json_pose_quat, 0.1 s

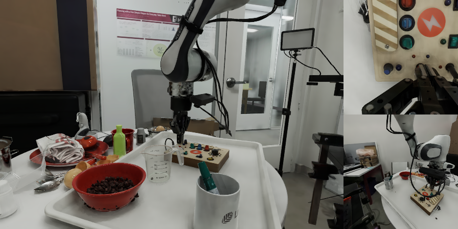R 621 -169 64, -1 0 -100, 10 100 0, 0. Camera 358 505 293, 40 -90 -18, -91 -41 2
{"arm": {"position": [0.621, -0.169, 0.064], "rotation": [0.003, -0.048, -0.999, 0.000], "gripper": 0.000}}

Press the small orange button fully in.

{"arm": {"position": [0.623, -0.171, 0.051], "rotation": [0.001, -0.046, -0.999, 0.003]}}
